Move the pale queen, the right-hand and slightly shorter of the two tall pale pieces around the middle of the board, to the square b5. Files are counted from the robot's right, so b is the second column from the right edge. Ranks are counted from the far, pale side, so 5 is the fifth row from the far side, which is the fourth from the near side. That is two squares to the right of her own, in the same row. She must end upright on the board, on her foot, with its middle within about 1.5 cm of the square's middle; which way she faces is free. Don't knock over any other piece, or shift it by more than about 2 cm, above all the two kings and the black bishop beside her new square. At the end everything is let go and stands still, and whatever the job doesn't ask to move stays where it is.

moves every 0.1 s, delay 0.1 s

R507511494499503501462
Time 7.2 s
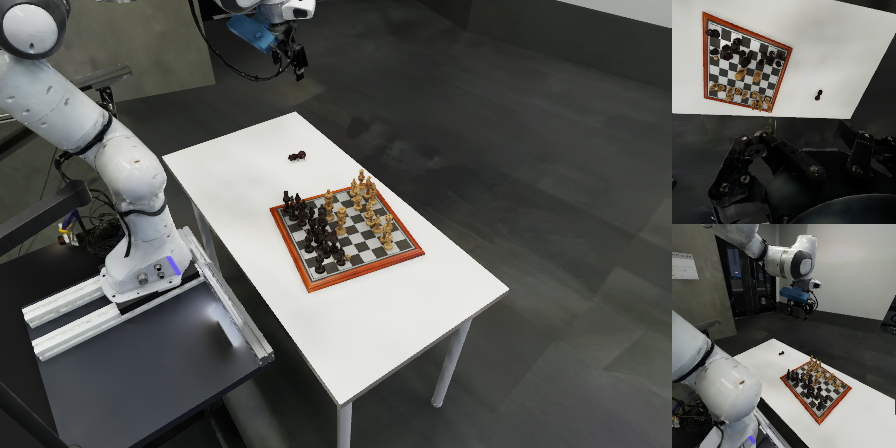C544 R466628527507597523435487575087e369557435

R513522489498507501462
R523538482497511502465
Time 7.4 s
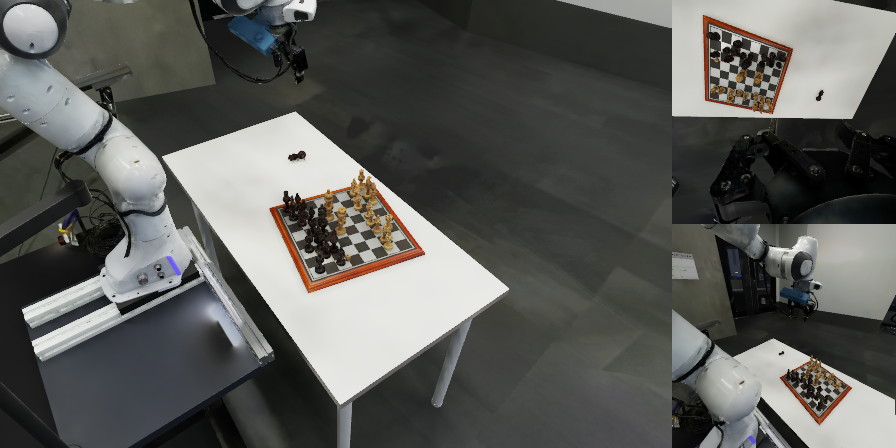C544 R468633524507597521440487579073e370557437

R527545479497513502476
R529549477497514502486
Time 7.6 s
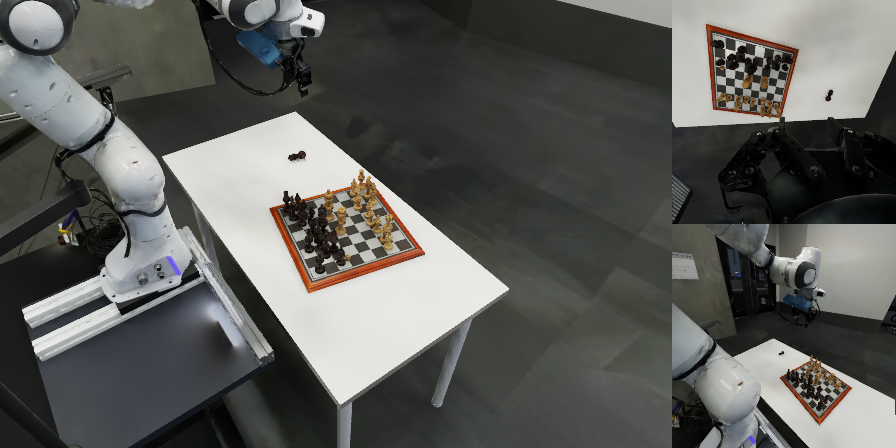C544 R473642519507598518448488585052e374556440

R528548478497514502500
R525548480496514502500
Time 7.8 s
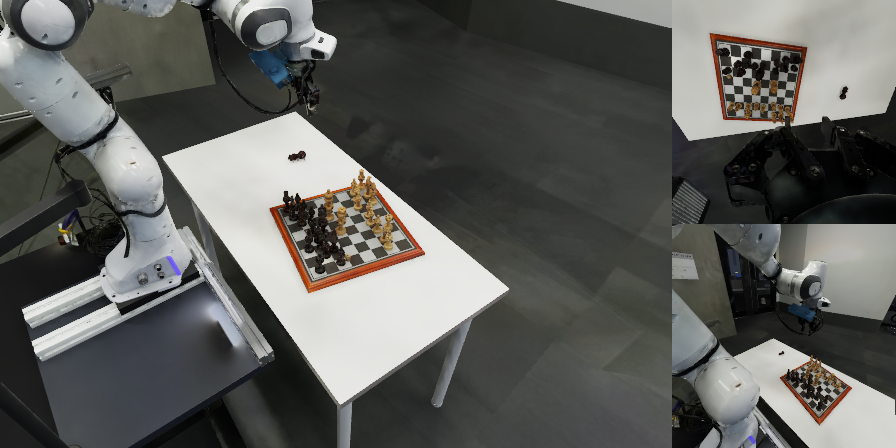C544 R479653514507599515458489590048e379556443

R526549480496514502500
R525551481497514502500
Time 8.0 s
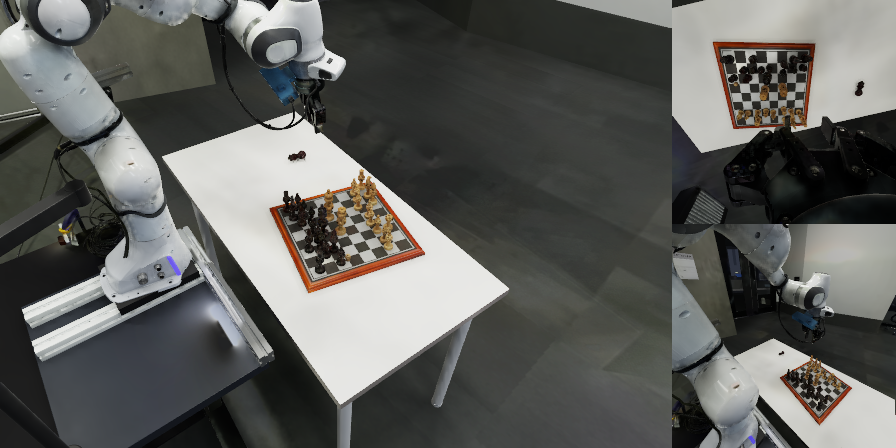C544 R484664510506599511468491594048e385556448

R524551482497514503500
R522552483497514503500
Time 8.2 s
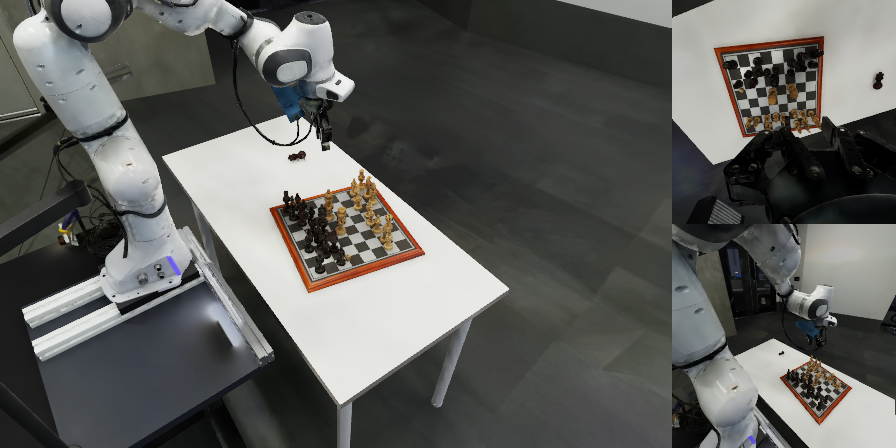C544 R489675506505600509479492597048e393556452

R522552485496514502500
R519554488496514502500
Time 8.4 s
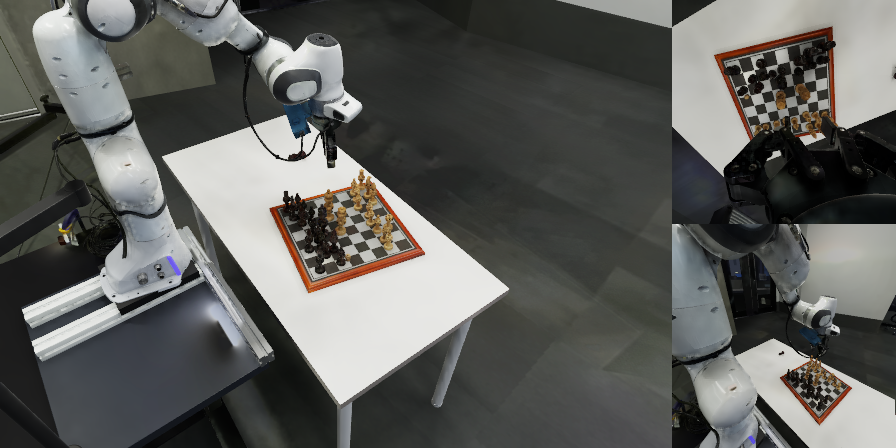C544 R493686502503600506489495599048e402559457

R516555489496514502500
R512547493497511502500
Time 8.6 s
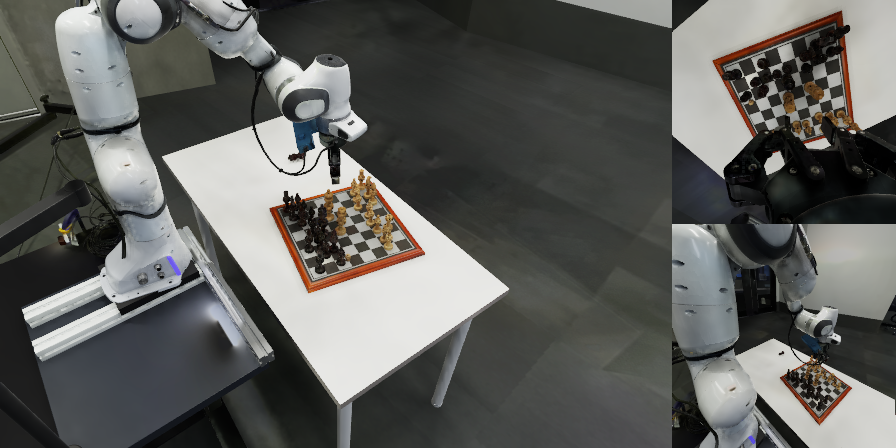C544 R496698500501600502500498600048e411562461

R508538496498509501500
R504522500499507501500
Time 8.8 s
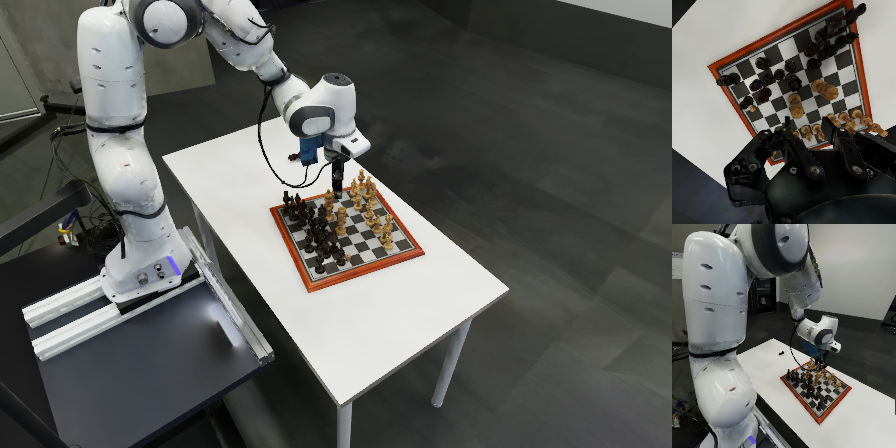C544 R498707498500600500507500600048e417566464

R502514500499504501500
R502505501
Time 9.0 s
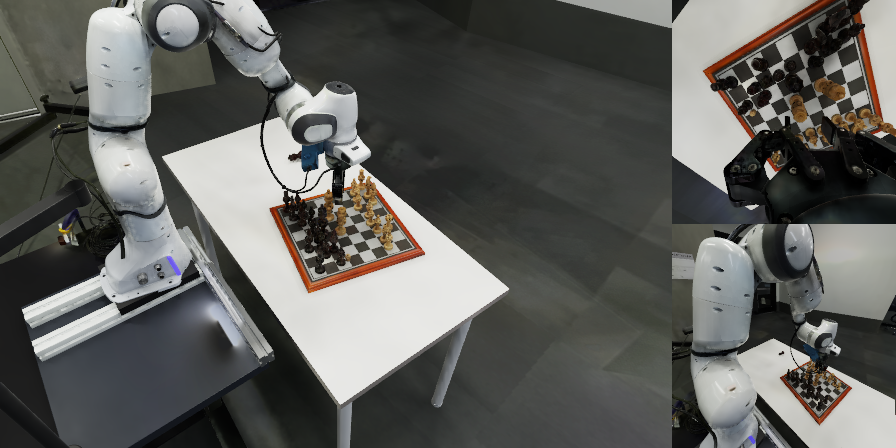C544 R498710498499600500510500599048e419567466

hold
hold
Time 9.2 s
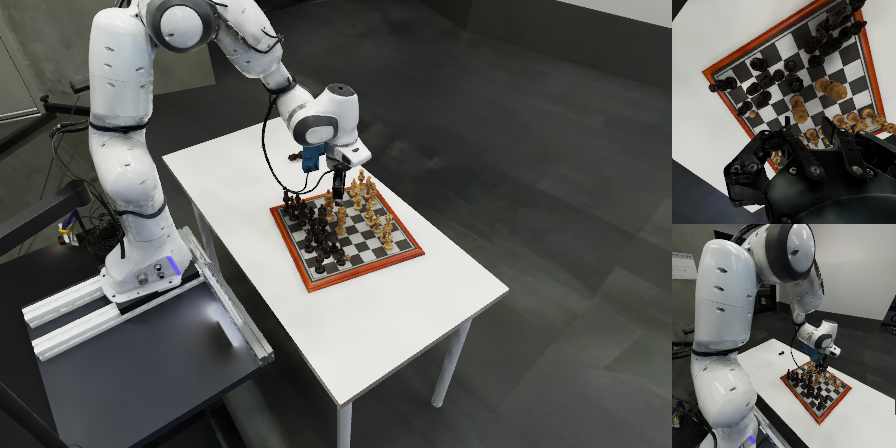C544 R498711498499600500510500599048e420568466

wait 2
R502509499
R504520499
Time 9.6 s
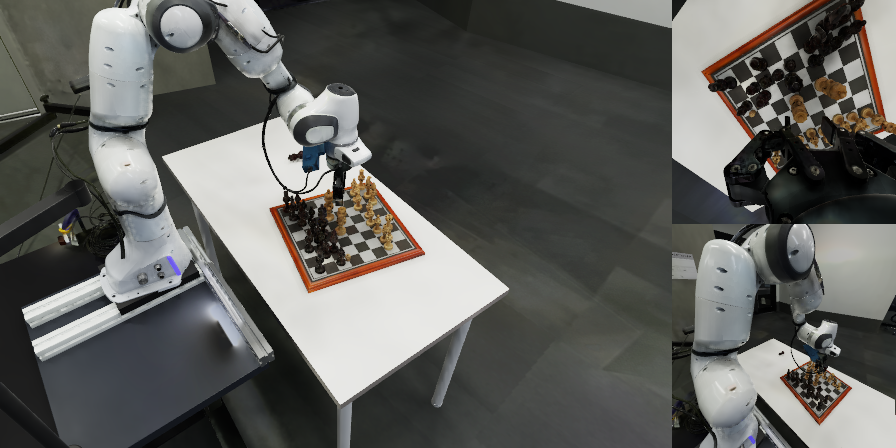C544 R498711498499600499511501599048e421568467

R505530499
R504532500
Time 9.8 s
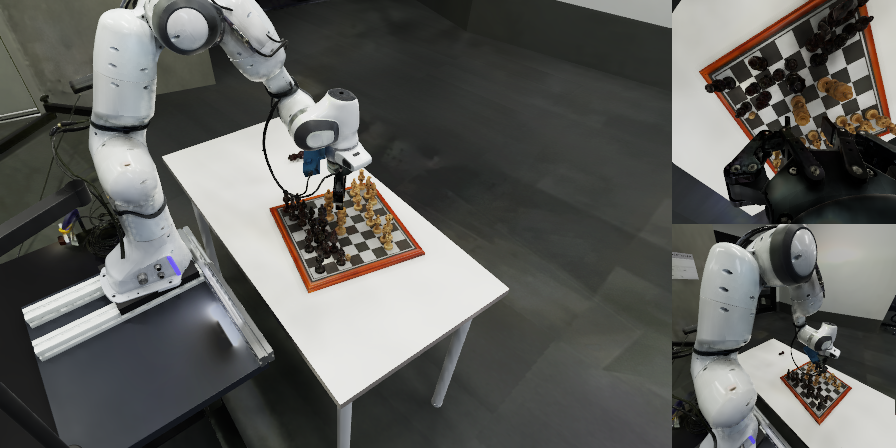C544 R499718498499600499511501599048e424571469

R501523501
R501517502
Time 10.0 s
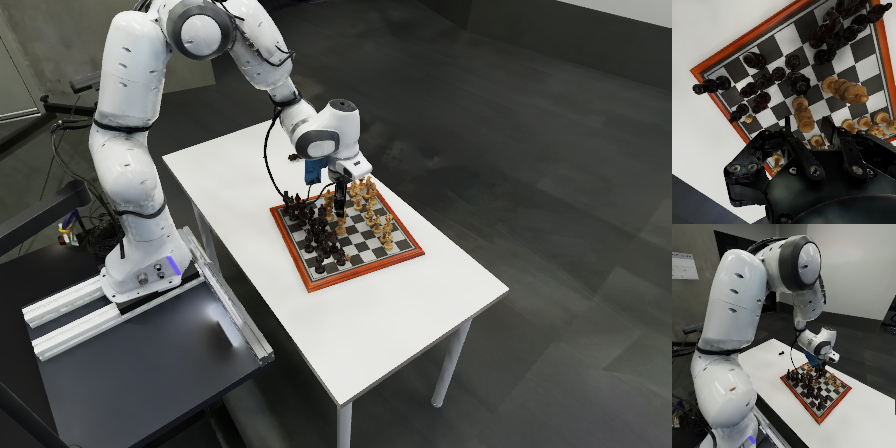C544 R499723498499600499511501599048e428574470

R501510501
R501507501
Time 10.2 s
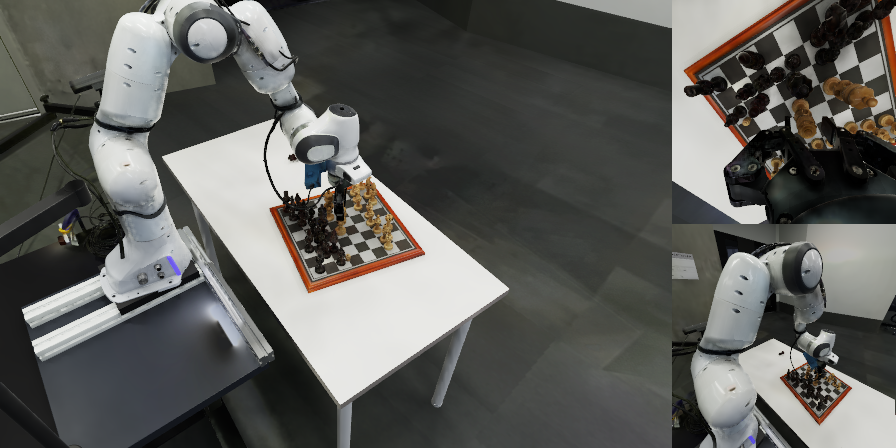C544 R499726498499600499511501599048e429575471

R501503500
hold
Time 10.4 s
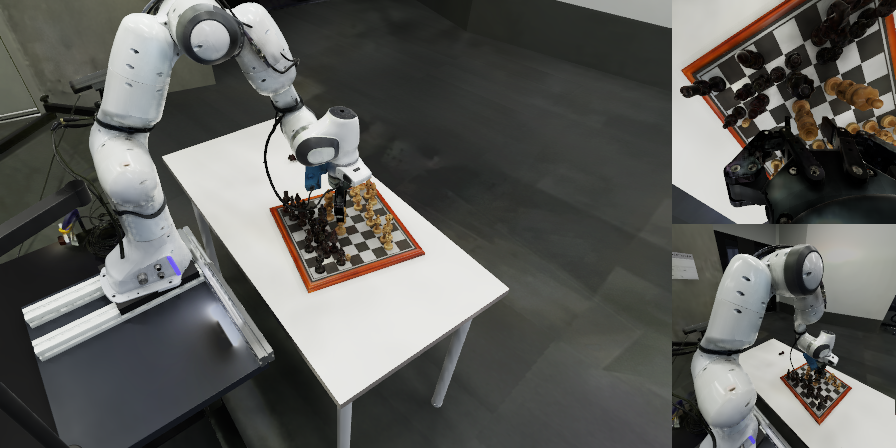C544 R499726498499600499511501599048e429576471

hold
hold
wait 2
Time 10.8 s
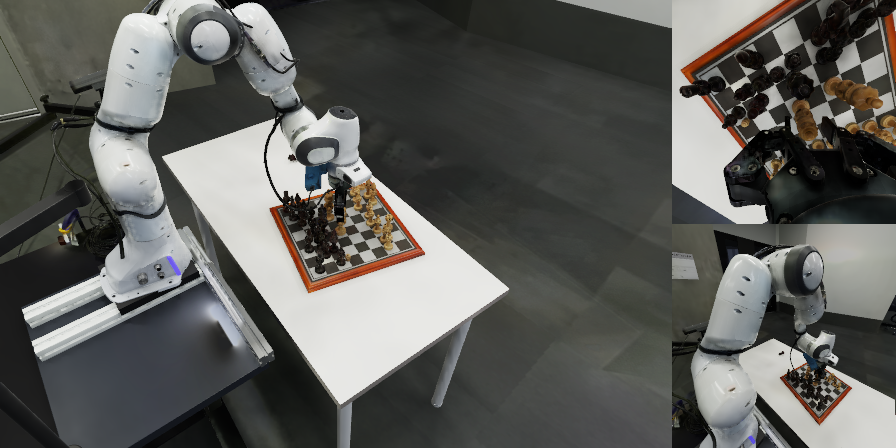C544 R499726498499600499511501599048e430576471

hold
hold
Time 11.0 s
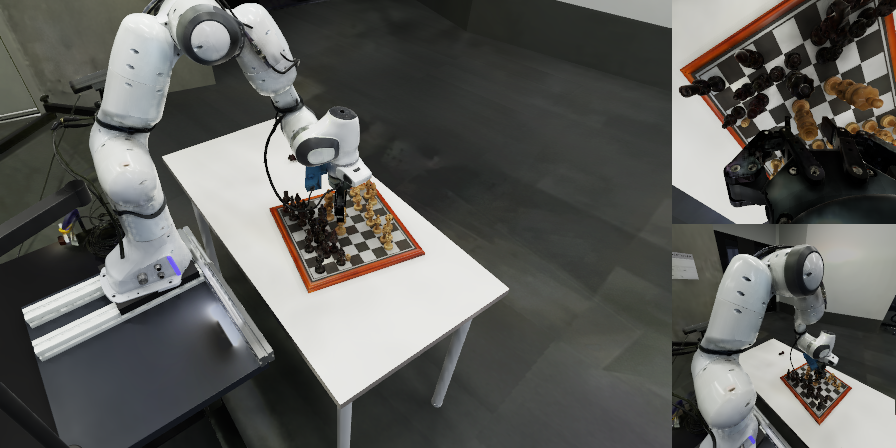C544 R499726498499600500511500599048e430576471

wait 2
R500500500500500500460
R500500500500500500460
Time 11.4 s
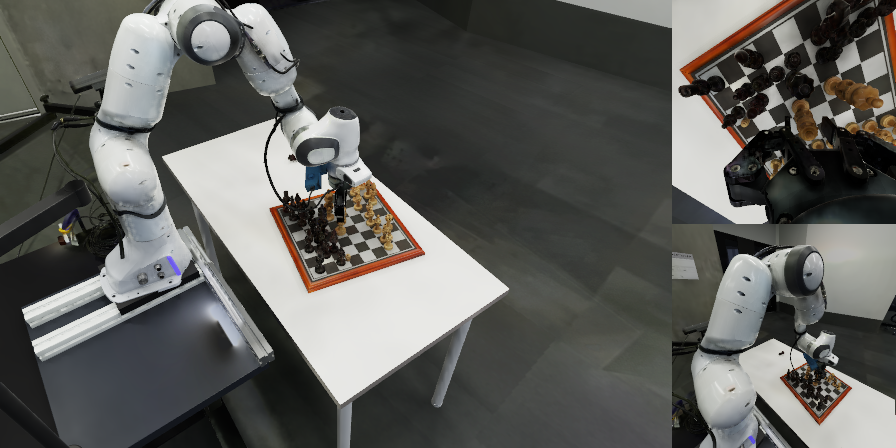C544 R499726498499600500511500599044e430576471

R500500500500500500460
R500500500500500500466
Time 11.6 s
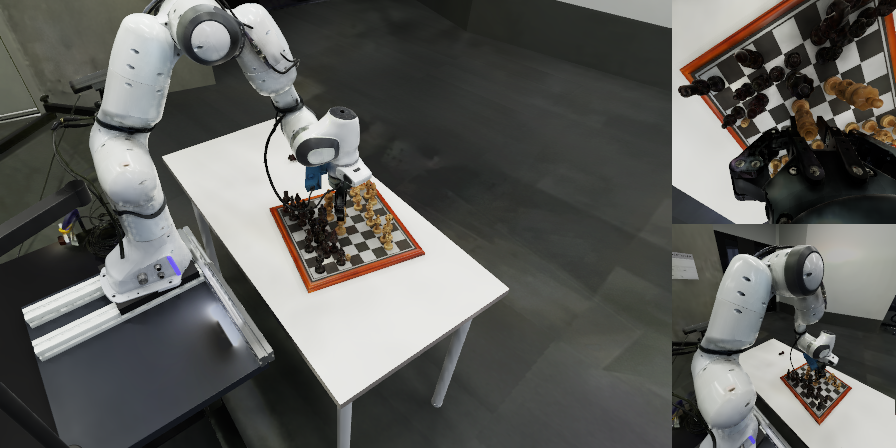C544 R499726498499600500511500599028e430576471

R500500500500500500472
R500500500500500500472
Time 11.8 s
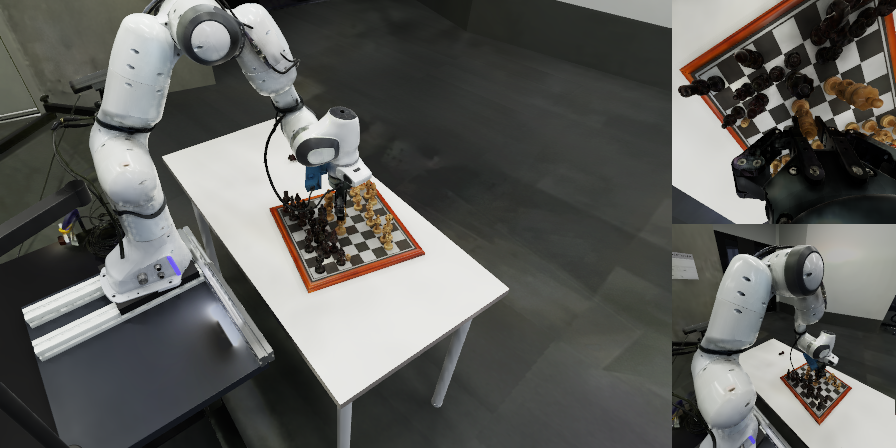C544 R499726498499600500511500599027e430576471

R500490500500500500472
R500480500
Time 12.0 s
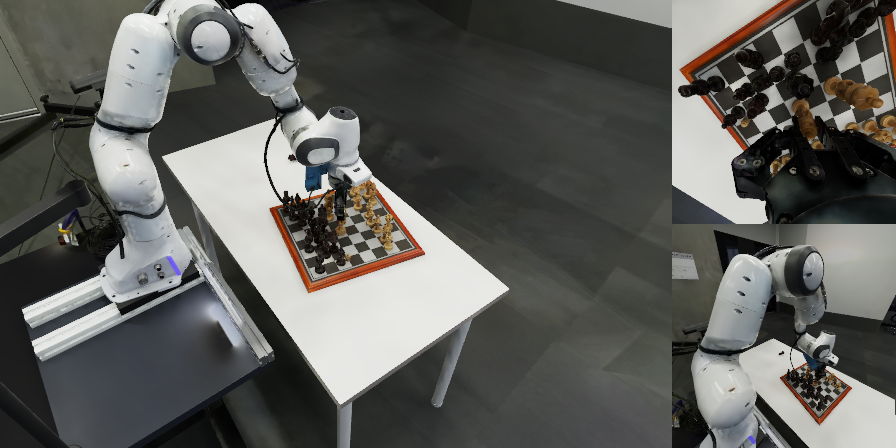C544 R499726498500600500511500599027e429575471

R499483500
R498493498
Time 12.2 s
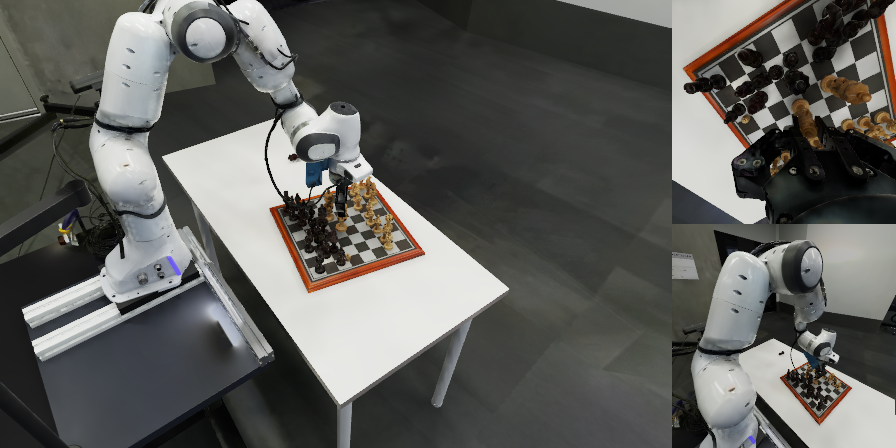C544 R500720498499600500511500599027e427574470

R498504499
R500502499
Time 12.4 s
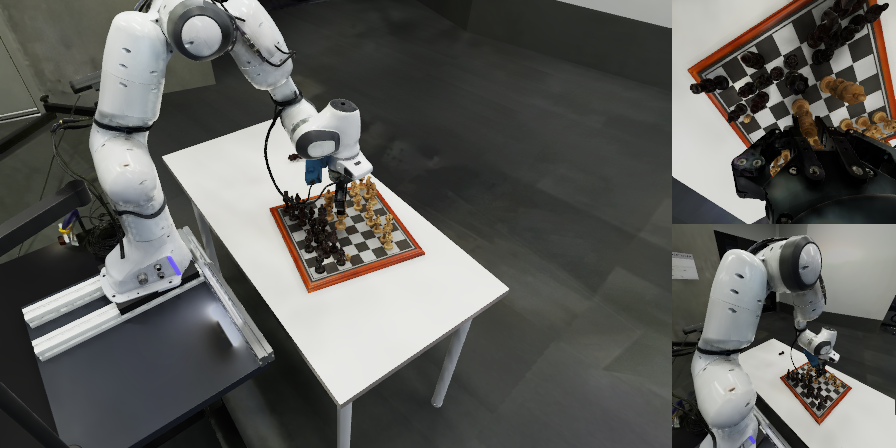C544 R499722498499600500511500599027e427573470

hold
R500498499
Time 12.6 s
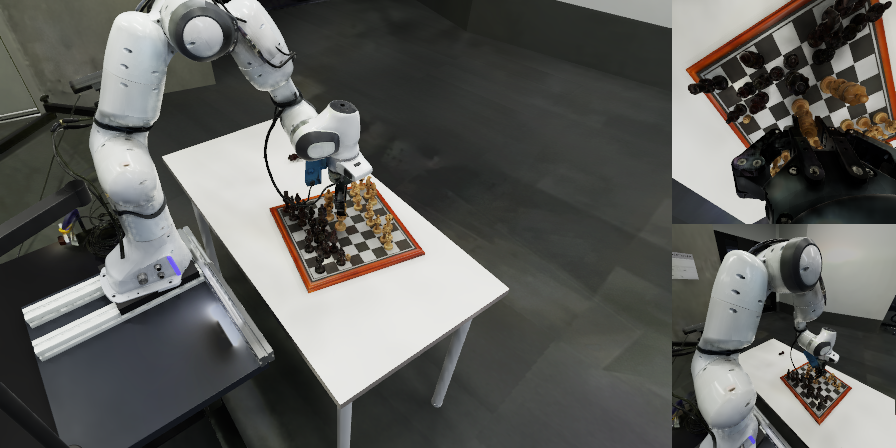C544 R499722498499600500511500599027e427573470

hold
hold
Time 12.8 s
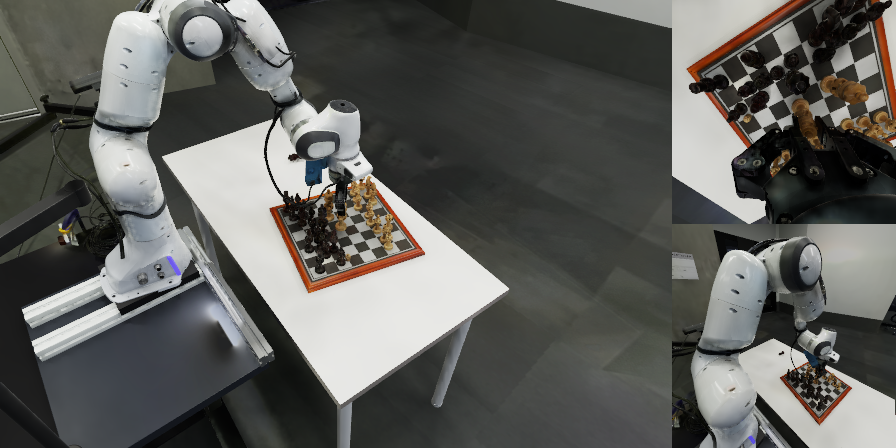C544 R499721498499600500511500599027e427573470

hold
hold
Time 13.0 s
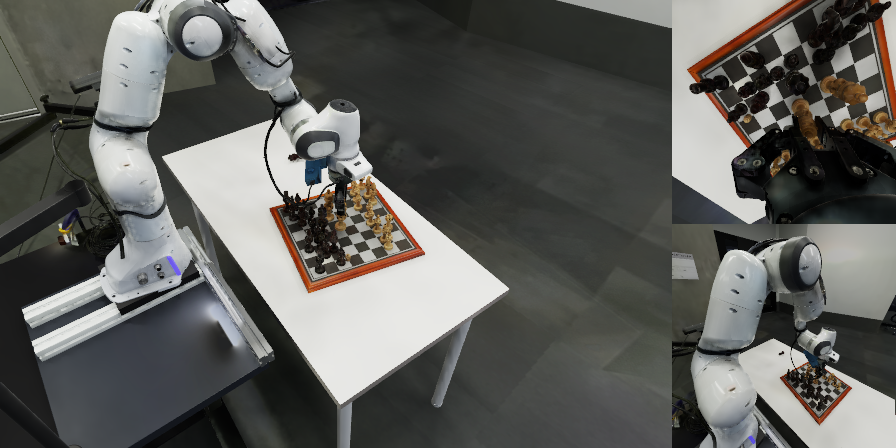C544 R499721498499600500511500599027e427573470

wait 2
R504500489
R508500479
R512500467
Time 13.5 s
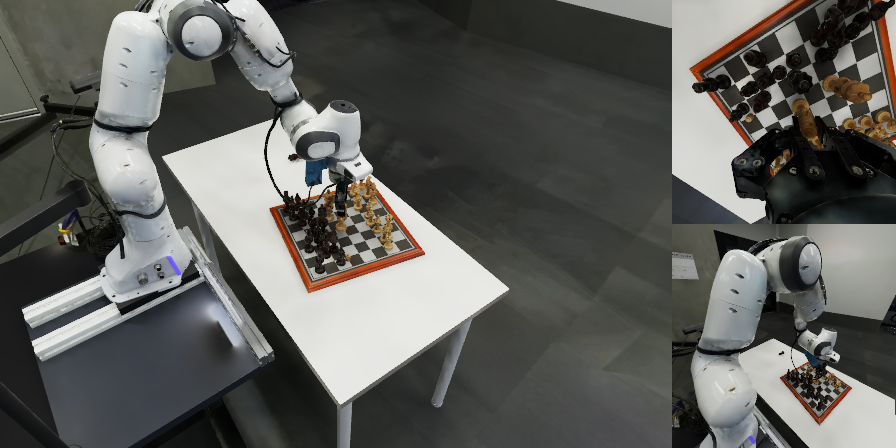C544 R501721494499600499511501599027e427573469

R513501465
R511502469
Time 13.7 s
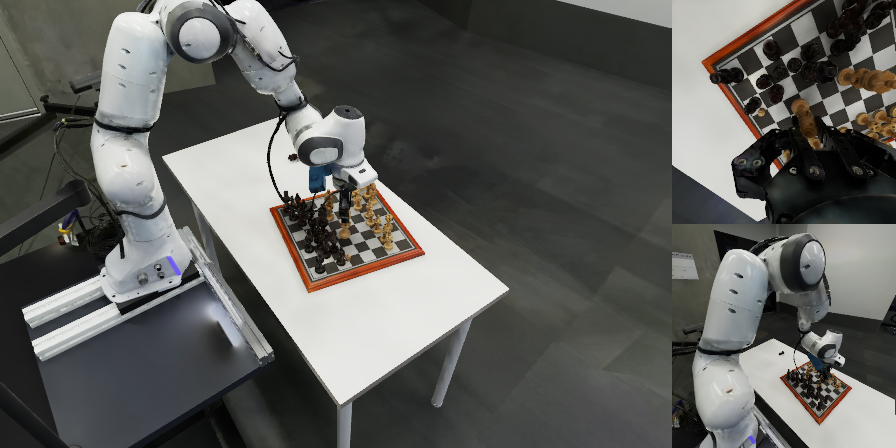C544 R503721486500600499511501599027e428573466

R509504474
R506508486
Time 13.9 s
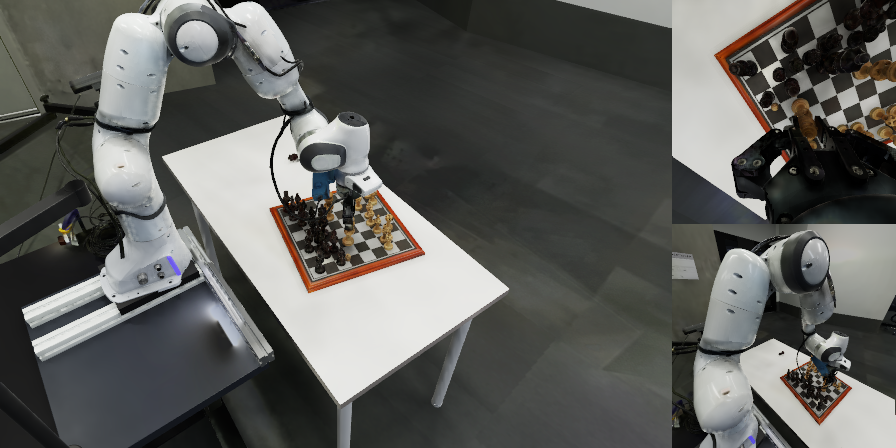C544 R505722480499600499511501599027e430573464

R505511493
R503511500
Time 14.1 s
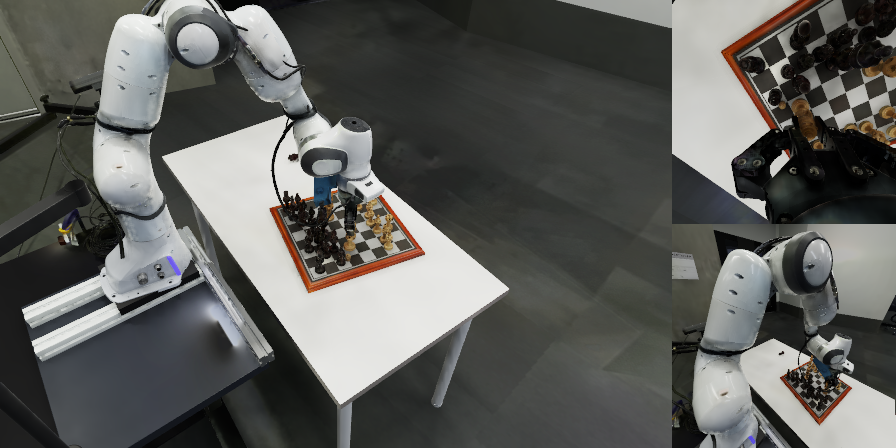C544 R506724478499600499511501599027e431574464

R502508501
R501505501
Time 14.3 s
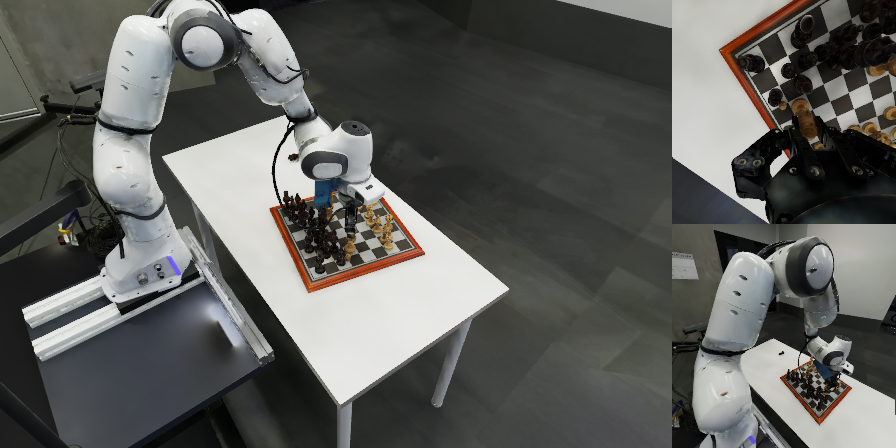C544 R506725478499600499511501599027e432575464

R501504501
R502503501
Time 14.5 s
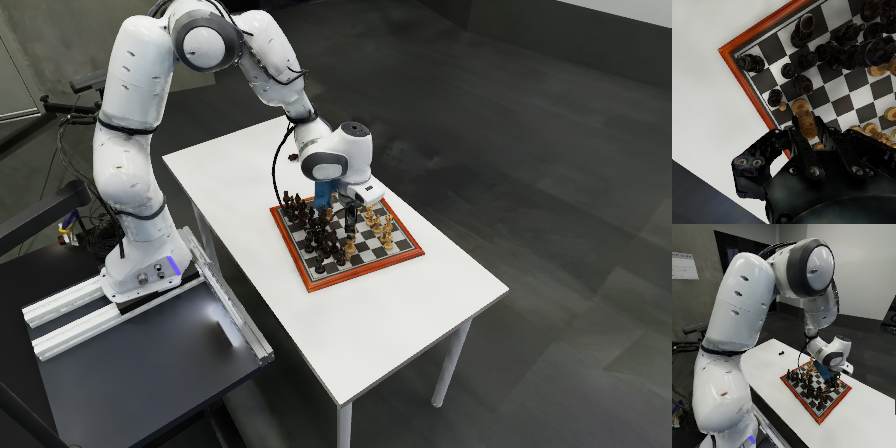C544 R506726478499600499511501599027e432576464

R502502501
R502501501
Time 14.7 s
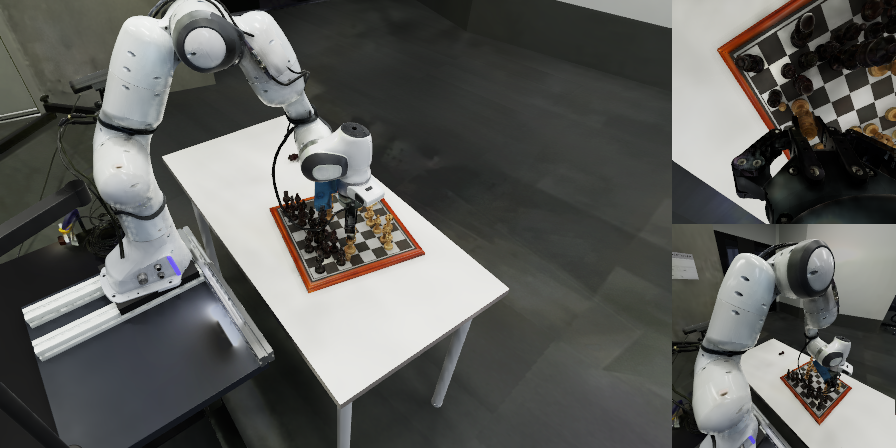C544 R506726478499600499511501599027e433576464

hold
hold
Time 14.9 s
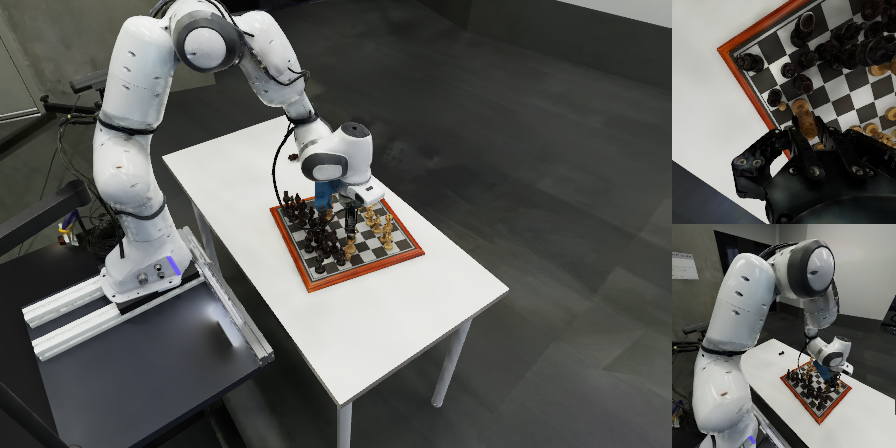C544 R506726478499600499511501599027e433576464

hold
hold
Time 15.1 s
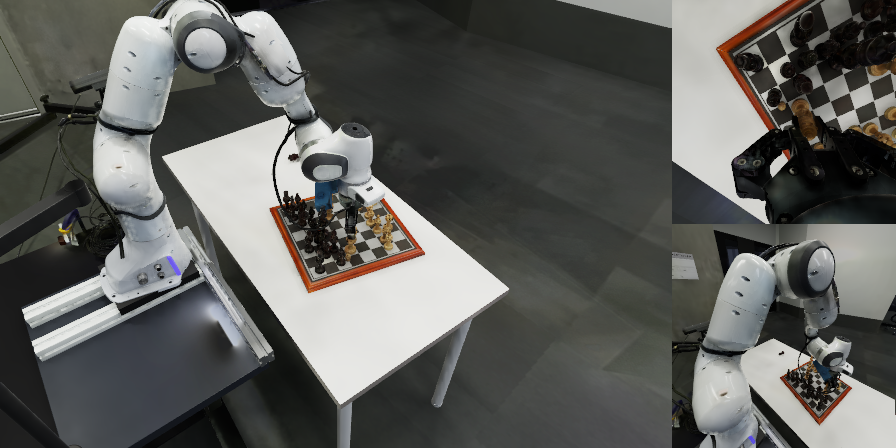C544 R506726478499600500511501599027e433576464

hold
hold
R500501500500500500521
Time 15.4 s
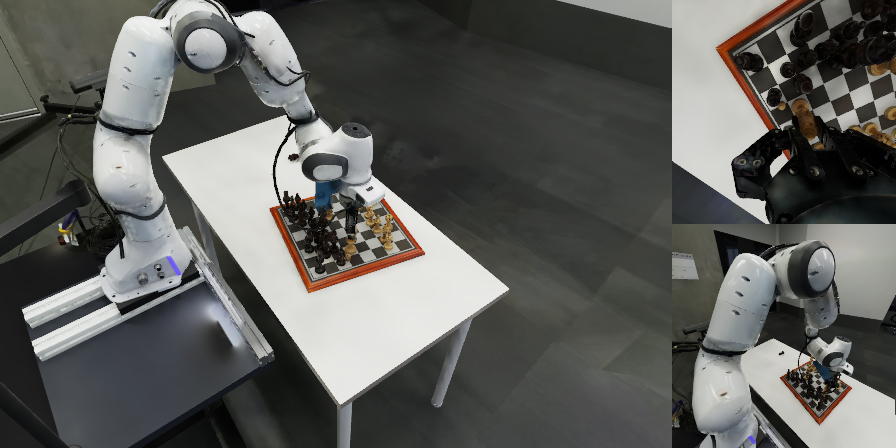C544 R506726478499600500511500599027e433576464

R500501500500500500521
R500500500500500500521
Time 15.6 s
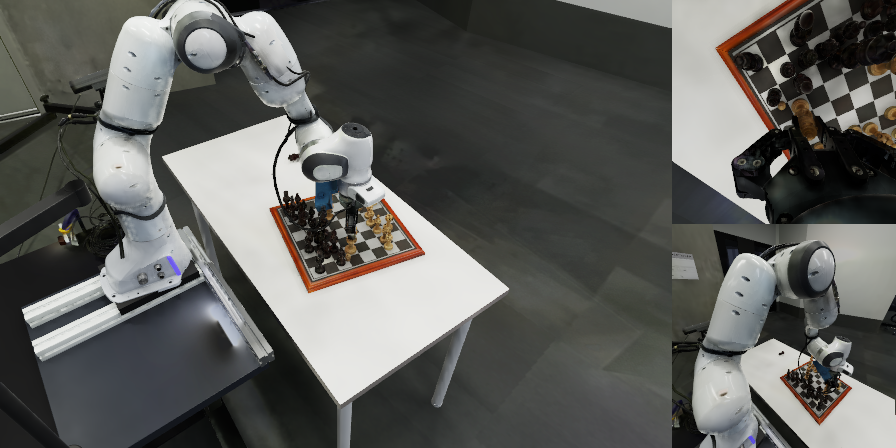C544 R506727478499600500511501599036e433576464

R500499500500500499513
R500491500
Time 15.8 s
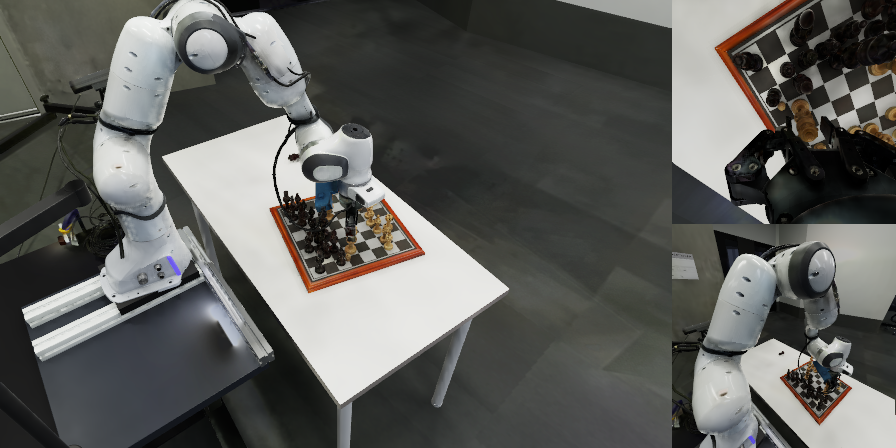C544 R506727478500600500511500599048e433576464

R499484500
R498464499
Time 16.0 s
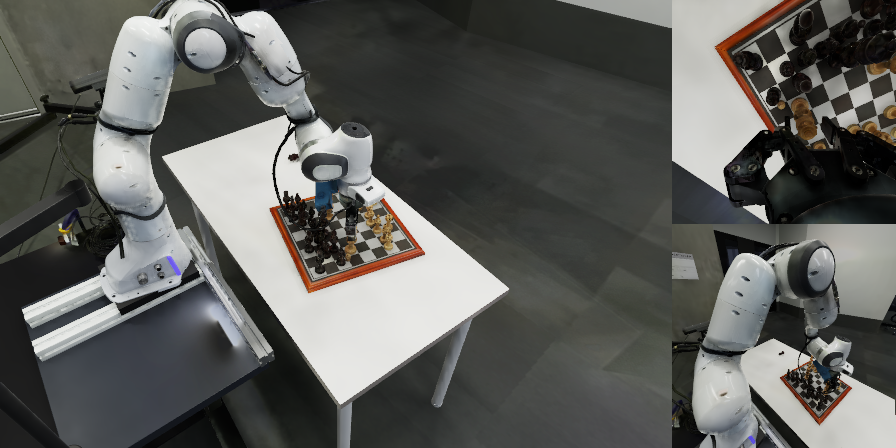C544 R507724479500600500511500599048e431574463

R498450499
R497445499
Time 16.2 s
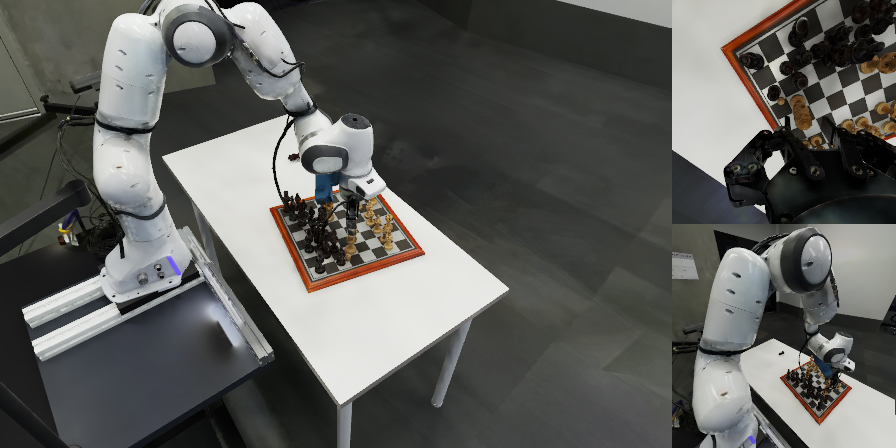C544 R507714479501600500510500599048e425570461

R497451499
R498476498
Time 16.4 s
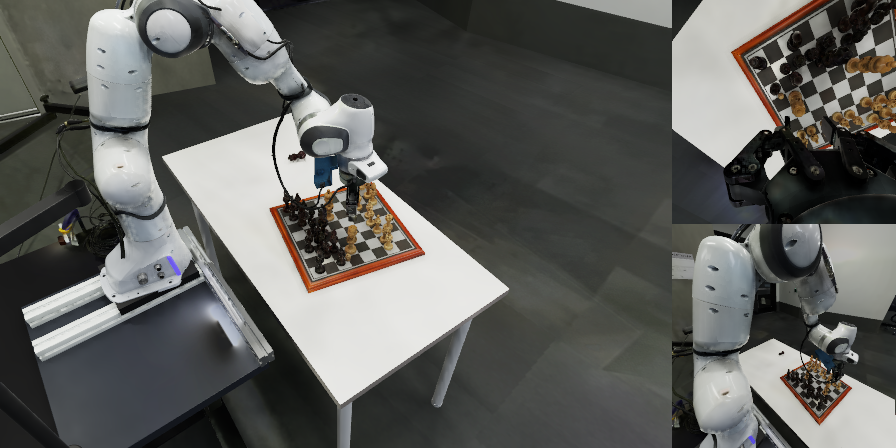C544 R507703479500600500510500599048e419565459

R499494498
R499505499
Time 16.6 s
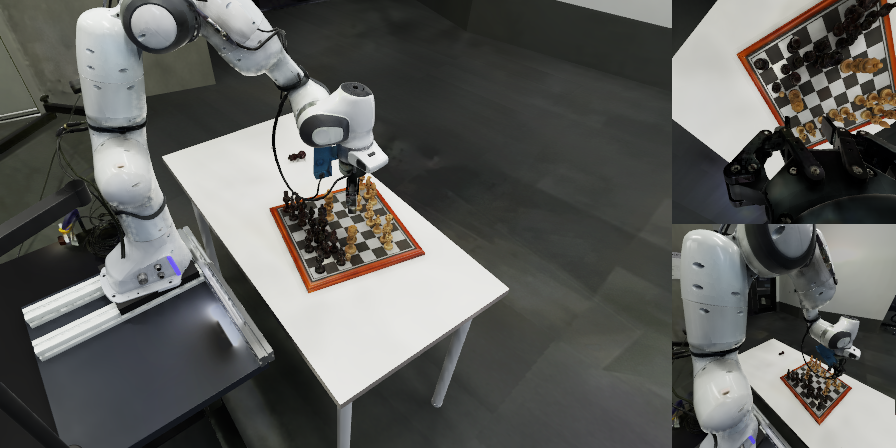C544 R506701478500600500510500599048e417564458

R500502500
hold
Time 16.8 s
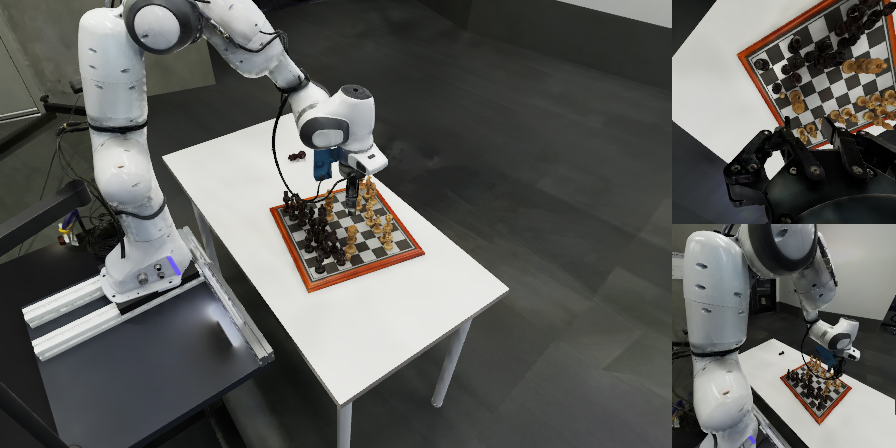C544 R506702478500600500510500599048e417564459

hold
hold
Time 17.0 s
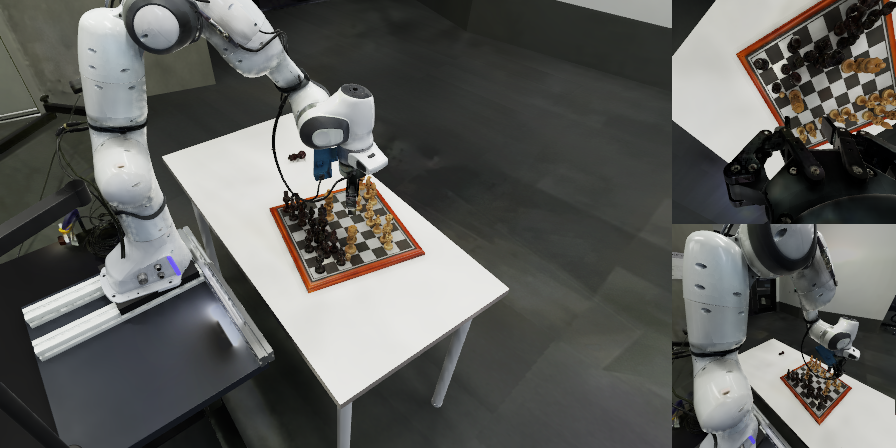C544 R506701478500600500510500599048e417564459

hold
hold
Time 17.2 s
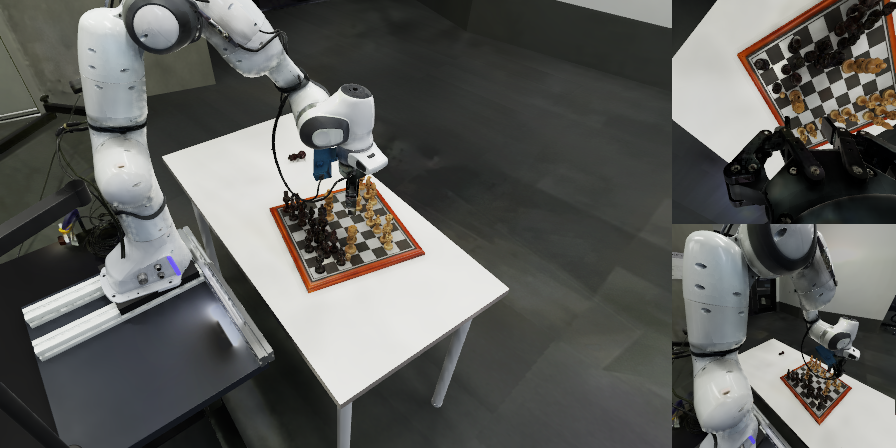C544 R506701478500600500511500599048e417564459

hold
hold
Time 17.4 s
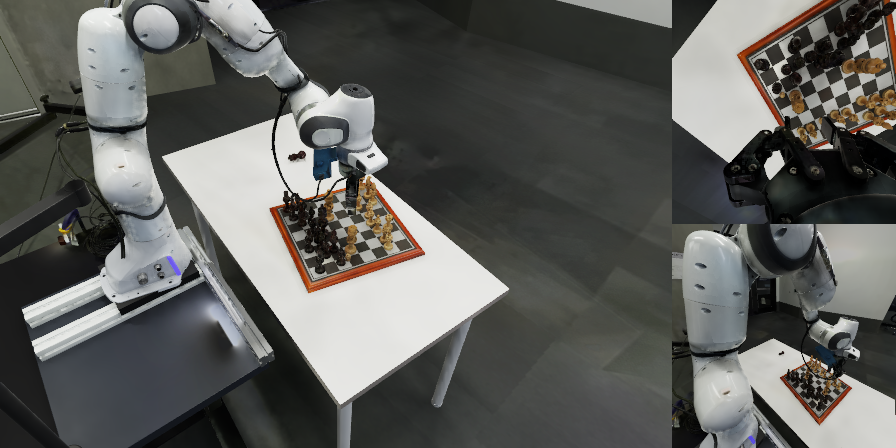C544 R506701478500600500511500599048e417564459

hold
hold
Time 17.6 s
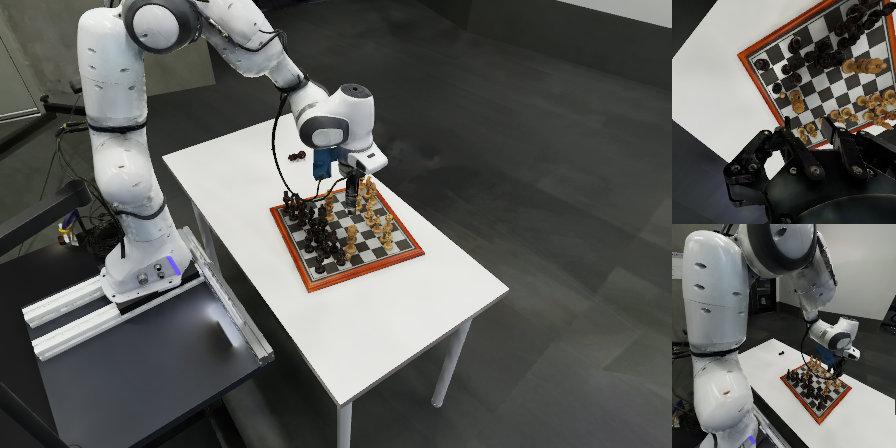C544 R506701478500600500511500599048e417564459

hold
hold
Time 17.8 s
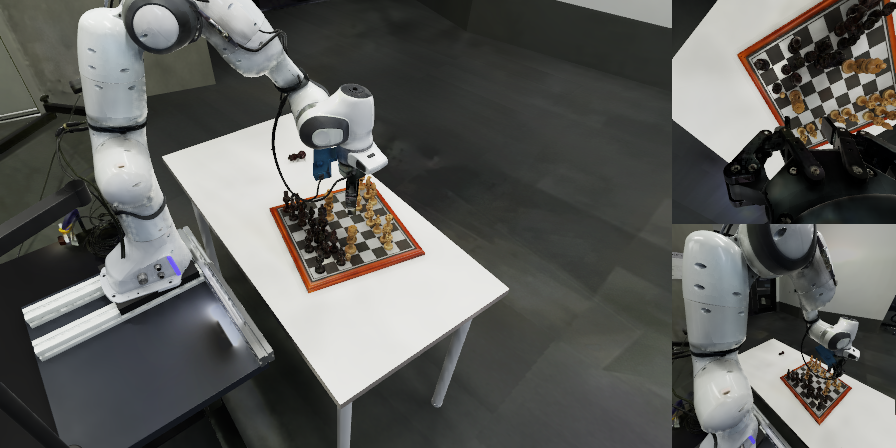C544 R506701478500600500511500599048e417564459

hold
hold
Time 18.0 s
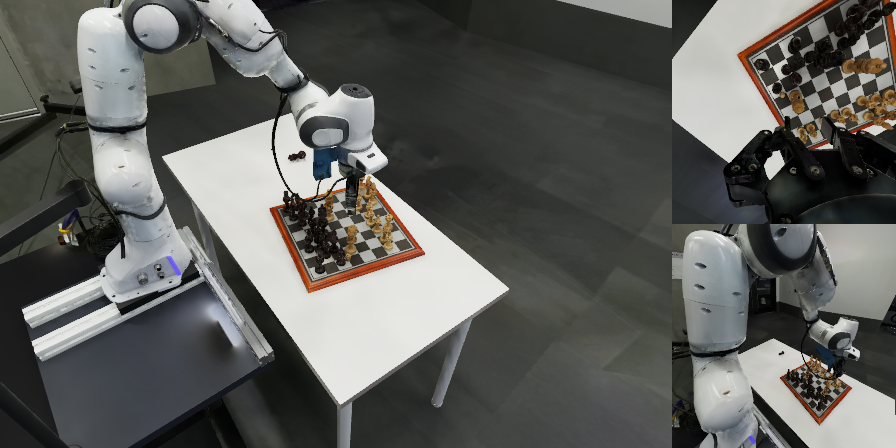C544 R506701478500600500511500599048e417564459

hold
hold
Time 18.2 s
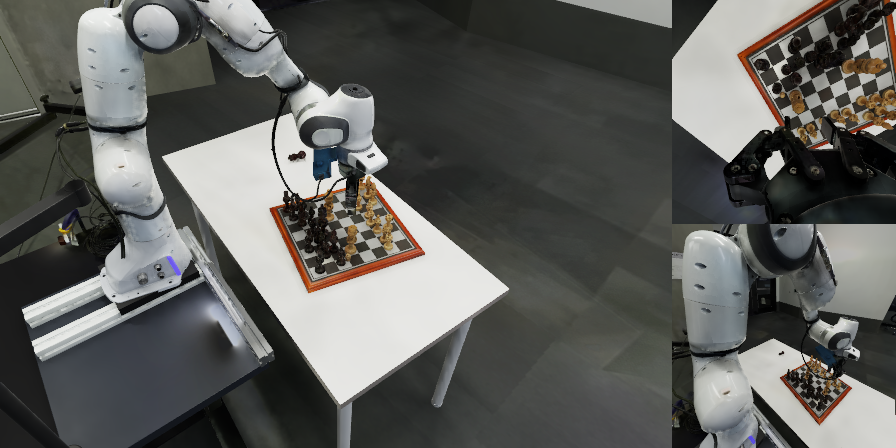C544 R506701478500600500511500599048e417564459

done
